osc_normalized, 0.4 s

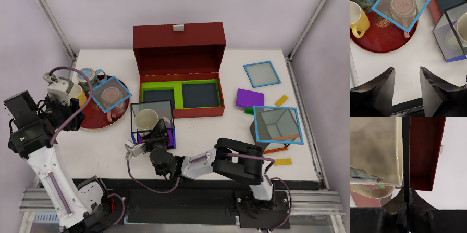R 257 82 163, 96 29 -4, 4 1 100, 3. L 212 340 305, 79 -20 -58, -25 -97 -1, 38. Camera -174 9 981, 49 2 -87, 1 -100 -1

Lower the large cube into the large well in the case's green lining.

[-0.007, -0.027, 0.099, -0.053, 0.055, 0.019, 1.00, 0.000, 0.000, 0.000, 0.000, 0.000, 0.000, 0.12]
